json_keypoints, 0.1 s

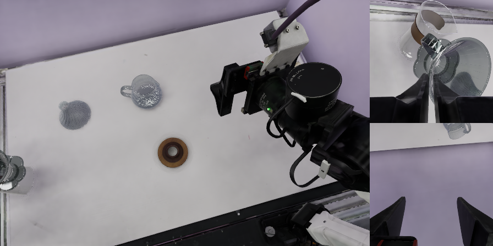R 340 -160 359, 90 21 -39, -15 97 17, 89. L 285 444 209, 35 60 -72, 90 1 44, 5. Camera 138 -3 781, 31 -8 -95, -25 -97 0
{"right": {"points": [232.4, -184.5, 406.4, 348.2, -212.5, 350.1, 331.7, -106.6, 368.6]}, "left": {"points": [243.9, 372.3, 295.6, 296.3, 444.1, 214.0, 274.2, 443.8, 203.2]}}

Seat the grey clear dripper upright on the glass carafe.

{"right": {"points": [232.4, -184.5, 406.6, 348.2, -212.5, 350.3, 331.7, -106.6, 368.9]}, "left": {"points": [242.8, 371.8, 283.3, 291.5, 442.8, 199.1, 273.3, 442.5, 190.8]}}
